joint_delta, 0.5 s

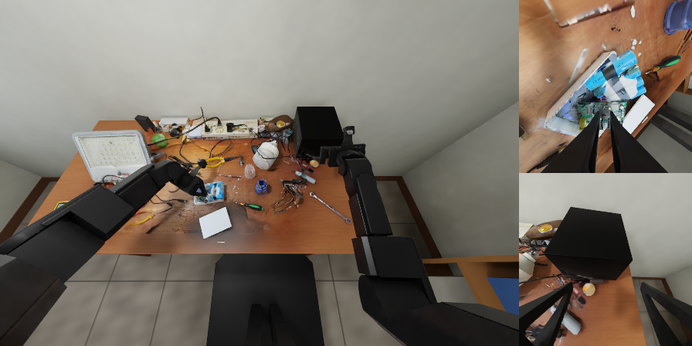R joints -6 7 -1 -87 0 1 35, 613 -268 165, 85 -9 -53, -2 -99 13, 99. L joints 26 -35 -45 55 67 -31 -68, 482 256 40, -17 -45 -88, -47 -75 47, 15. Torso joints 0. Base. Camera 219 26 668, 50 0 -87, 0 -100 0

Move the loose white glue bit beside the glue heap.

L500502500496497498503501 B500500500
